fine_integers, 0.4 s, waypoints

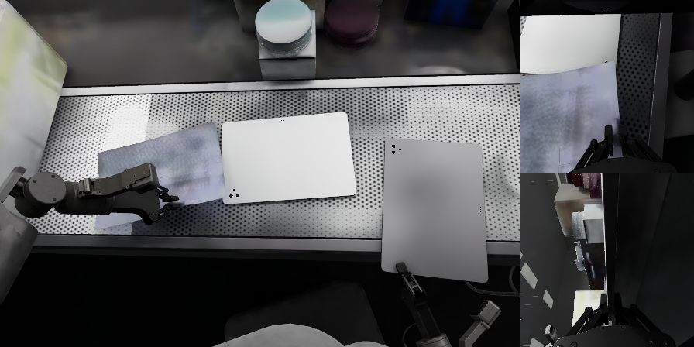R 166 -253 3, 100 1 0, 0 0 -100, 6. L 428 141 72, -7 -66 -75, -100 9 1, 9. Camera 127 -49 868, 35 0 -94, -30 -95 -12
16620,-25323,301,-12167,11992,-11996,572,42755,14065,7217,17097,-18622,6372,891

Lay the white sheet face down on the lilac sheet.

16617,-25320,300,-12168,11994,-12000,0,40787,-2322,8988,15926,-19345,6063,0
